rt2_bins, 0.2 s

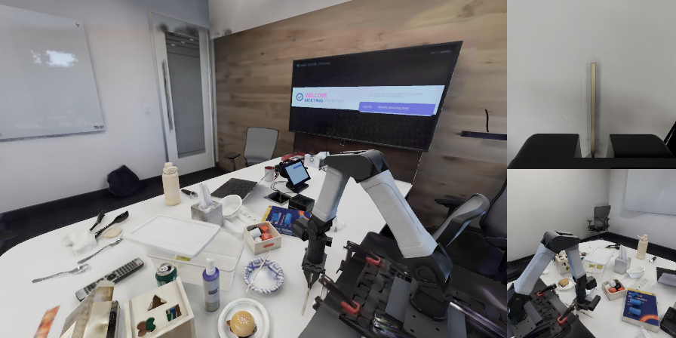R 287 -24 12, 1 -7 -100, -97 -26 1, 2. Camera 87 534 648, 62 -71 -34, -75 -66 3

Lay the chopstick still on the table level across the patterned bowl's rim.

0 131 128 146 128 125 128 255
